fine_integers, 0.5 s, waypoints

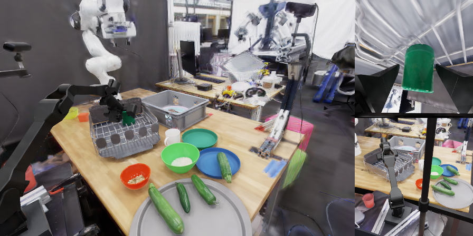R 545 321 97, 54 20 -82, -50 86 -11, 79. Camera 124 -537 511, 62 65 -44, 70 -71 -6
54515,32142,9683,-7003,24341,634,7912

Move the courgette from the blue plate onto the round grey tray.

53393,31387,19350,-11672,21397,-1096,8158
